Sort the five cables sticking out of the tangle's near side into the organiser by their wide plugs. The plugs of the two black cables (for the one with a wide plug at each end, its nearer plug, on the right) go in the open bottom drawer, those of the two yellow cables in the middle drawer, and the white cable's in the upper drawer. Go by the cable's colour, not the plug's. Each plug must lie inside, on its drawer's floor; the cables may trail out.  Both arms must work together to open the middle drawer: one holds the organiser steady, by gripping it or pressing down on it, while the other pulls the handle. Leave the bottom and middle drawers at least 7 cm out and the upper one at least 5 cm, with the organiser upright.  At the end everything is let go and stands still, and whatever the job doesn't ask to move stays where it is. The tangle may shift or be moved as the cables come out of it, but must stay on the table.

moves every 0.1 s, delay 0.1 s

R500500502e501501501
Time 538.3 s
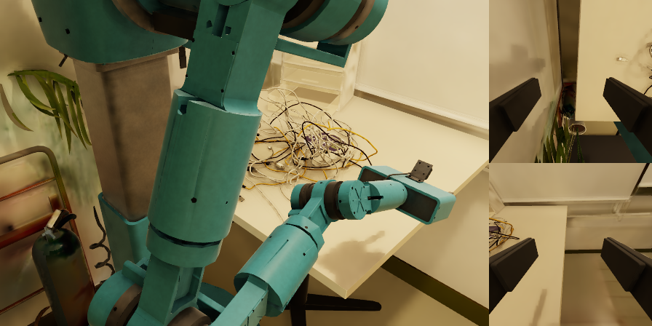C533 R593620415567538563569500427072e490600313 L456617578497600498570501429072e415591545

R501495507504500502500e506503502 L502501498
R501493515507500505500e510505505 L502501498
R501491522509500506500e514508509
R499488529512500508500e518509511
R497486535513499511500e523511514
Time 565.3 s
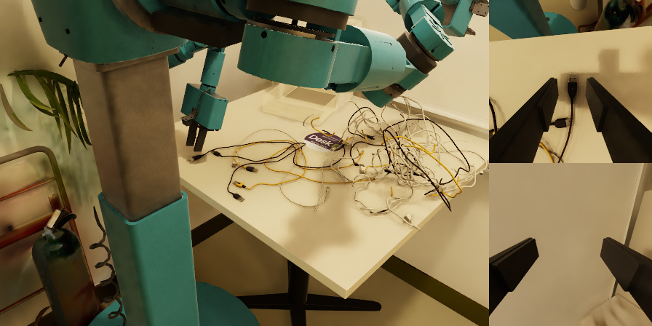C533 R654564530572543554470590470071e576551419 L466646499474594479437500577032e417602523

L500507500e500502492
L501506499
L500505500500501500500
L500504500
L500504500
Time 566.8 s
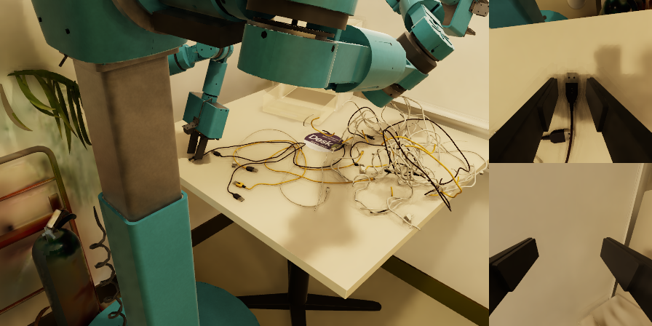C533 R654564530572543554470590470071e576551419 L466652500473594479439499579032e416604520

L500502500
hold
L500502500
L500502500
L500502500e499502494
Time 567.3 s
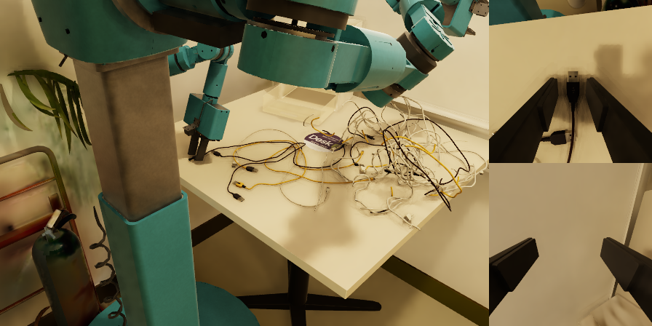C533 R654564530572543554470590470071e576551419 L466653500473594479439500579032e416604520

L499503500e499502494
L500502499
L500500500500500500468
L500500500500500500468
L500500500500500500481
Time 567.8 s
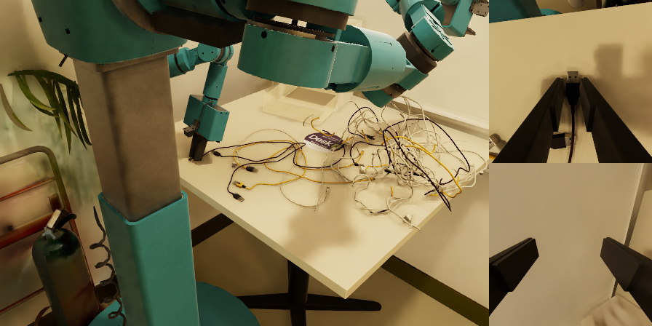C533 R654564530572543554470590470071e576551419 L466654500473594479439500579016e416604519

L500500500500500500486
L500500500500500500486
L500500500500500500486
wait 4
L500494500
L500488500
L500486500
L500486500
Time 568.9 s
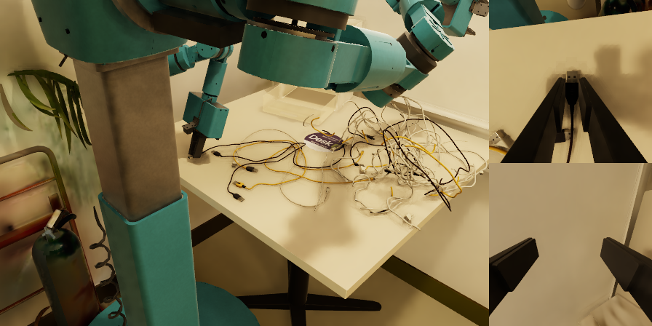C533 R654564530572543554470590470071e576551419 L466651500472594479439499579014e417604519

L501492500
L501492500
L500488500
L501486500
L501486500
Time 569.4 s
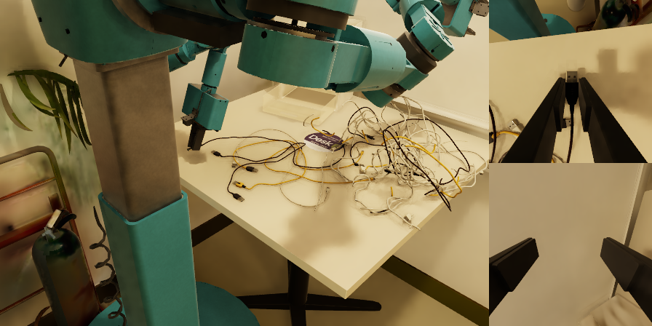C533 R654564530572543554470590470071e576551419 L466645500472594479439499579014e418603518

L501491500
L501497499e501498507
L500500500e500498508
hold
hold
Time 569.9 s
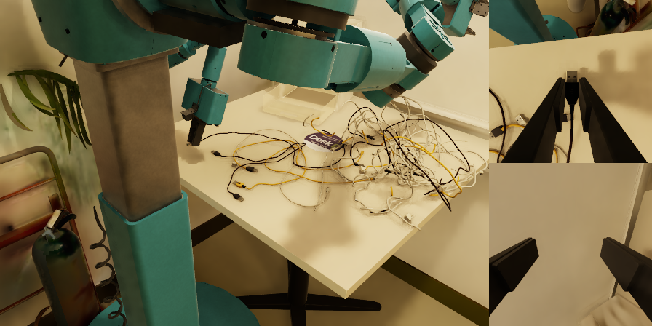C533 R654564530572543554470590470071e576551419 L466642500472594479438499579014e420602520

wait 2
Le500500500
L502500501502497500490e501500500
L505501502503494500490e501499500
L506502503504493500490e501500500
L508502505505490499490e501500499
L510502506505487499490e501500499
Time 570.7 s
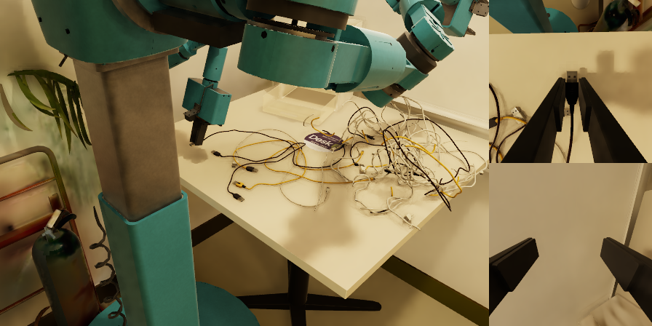C533 R654564530572543554470590470071e576551419 L468642501475595482431495572014e420602520

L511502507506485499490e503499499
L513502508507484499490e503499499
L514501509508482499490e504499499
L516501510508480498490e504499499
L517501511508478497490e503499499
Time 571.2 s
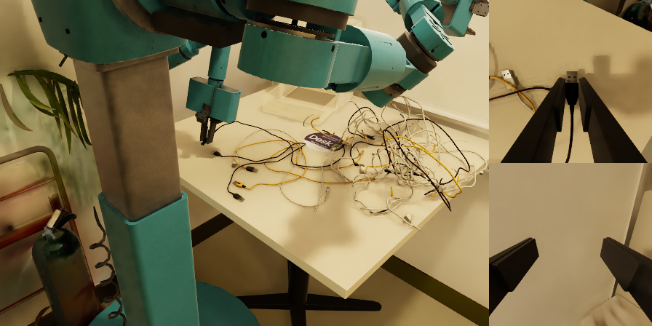C533 R654564530572543554470590470071e576551419 L475643505482598488411489545014e422602519

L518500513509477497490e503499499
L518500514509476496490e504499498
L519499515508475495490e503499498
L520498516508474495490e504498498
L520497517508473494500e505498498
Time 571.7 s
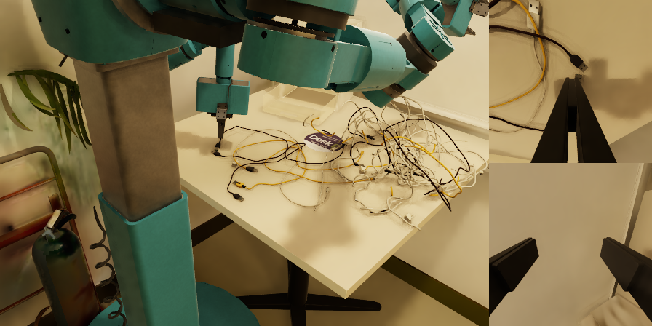C533 R654564530572543554470590470071e576551419 L486643513494600499400494496000e424601518

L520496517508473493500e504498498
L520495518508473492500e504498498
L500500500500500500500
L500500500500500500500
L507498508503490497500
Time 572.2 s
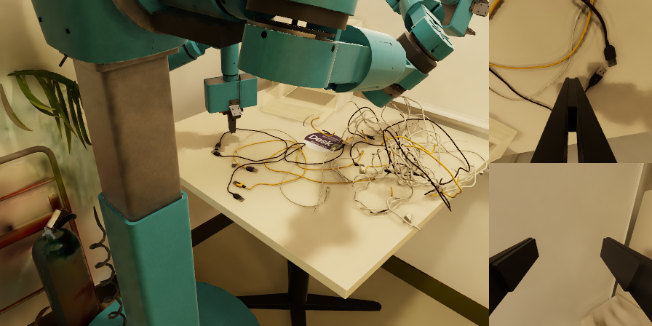C533 R654564530572543554470590470071e576551419 L493642519501600508407504463000e426600518

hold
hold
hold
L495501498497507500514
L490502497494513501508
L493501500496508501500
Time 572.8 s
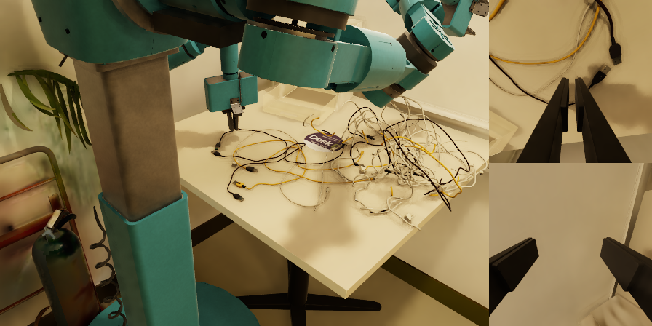C533 R654564530572543554470590470071e576551419 L492641520503600506406505466008e425600519

L495501499496507500504
L492501498495511500506
L492501499496509500500
L494501499496508500507
L494501499496509501507
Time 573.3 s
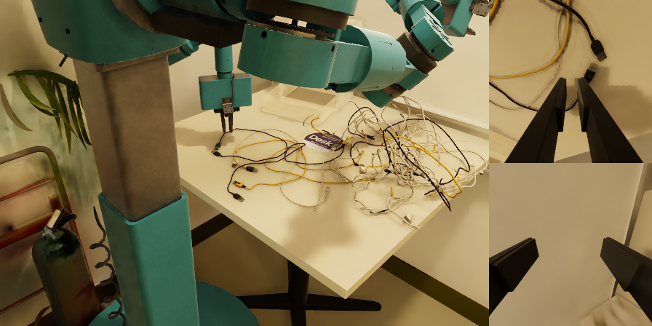C533 R654564530572543554470590470071e576551419 L488642518502600497401502483014e421601524

L494501499497508501500
L495501499497506500500
L495501499497506500507
L495501499497506500507
L496501500497505500500
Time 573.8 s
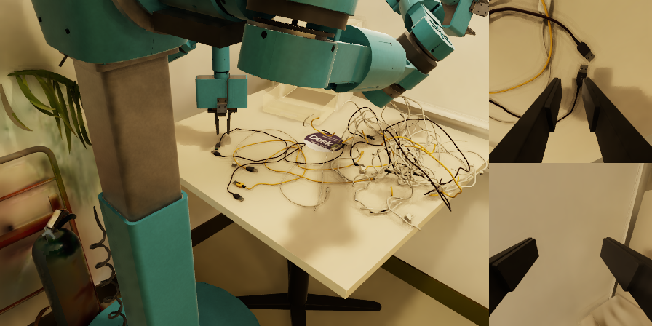C533 R654564530572543554470590470071e576551419 L485643517500600490400500497024e418600527

L496500500498505501500
L497500500498504501500
L498501500498504500500
L498501500499503500500
L497500499499502500507
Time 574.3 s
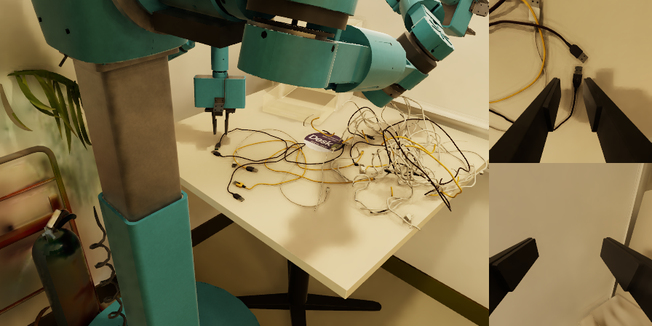C533 R654564530572543554470590470071e576551419 L484643517499599486400500506025e417600529

L497500499499503500507
L498501500499503500500
L498500500498503500500
L498500500498503500500
L498500500499503500500
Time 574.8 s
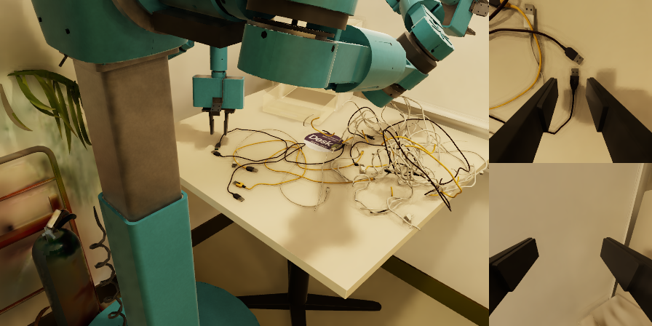C533 R654564530572543554470590470071e576551419 L483643517498599483401500512032e417600530

L498500500499503500500
L498501500499503500500
L497501499499503501500
L497500499499503501500
hold
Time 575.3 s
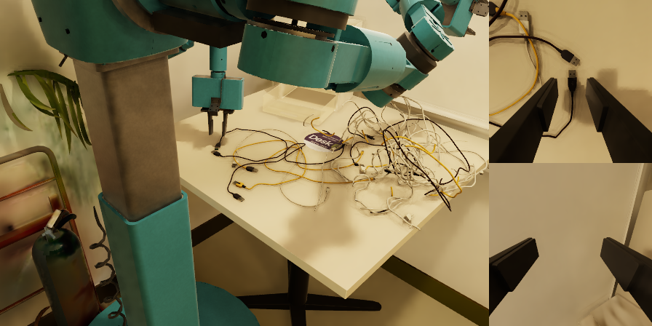C533 R654564530572543554470590470071e576551419 L482643516497598481402500518032e416599532

hold
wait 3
L500505500
L500509500
L499509500499499500500
L500508500
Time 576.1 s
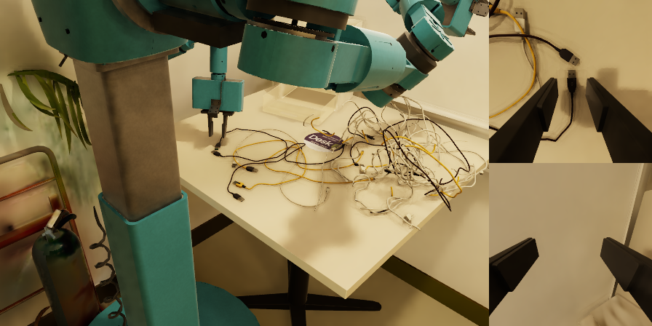C533 R654564530572543554470590470071e576551419 L481645516496598481402500518032e415599532

L500508500
L500507500
L499506500
L499505500
L500505500
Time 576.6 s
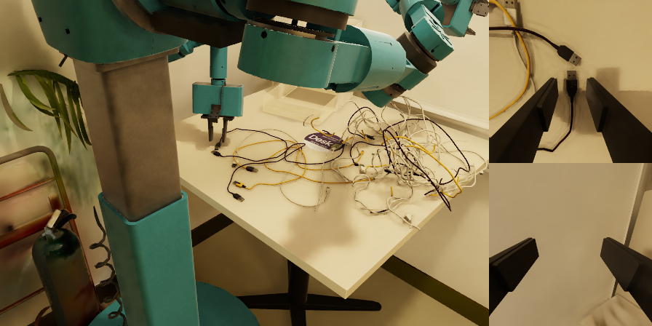C533 R654564530572543554470590470071e576551419 L481649516497598480402500518032e414600531

L500505500
L500504500
L500503500500499500500
L500503500
L500503500
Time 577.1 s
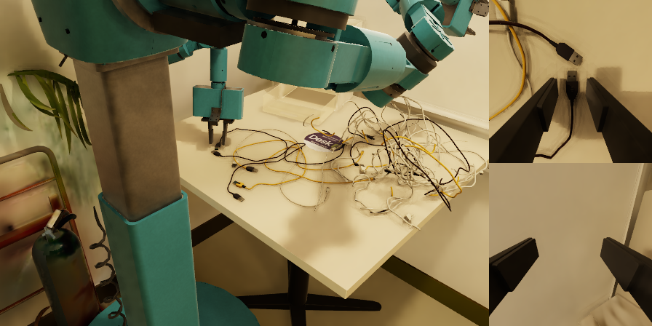C533 R654564530572543554470590470071e576551419 L481651516497598480402500517032e413601531

L499503500
L499502500
L500502500
L500502500
L500502500
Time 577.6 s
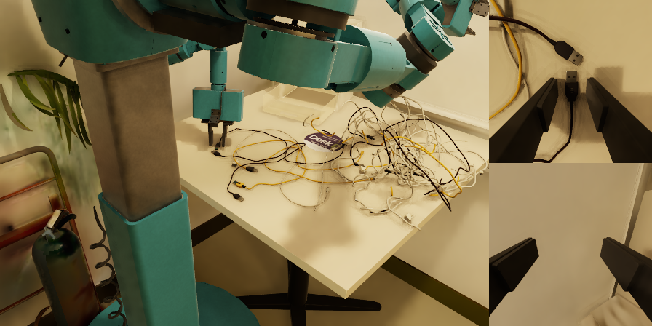C533 R654564530572543554470590470071e576551419 L481653516497598480401500517032e413601531

L500502500
L500503500
L500503500
L500502500
L500502500
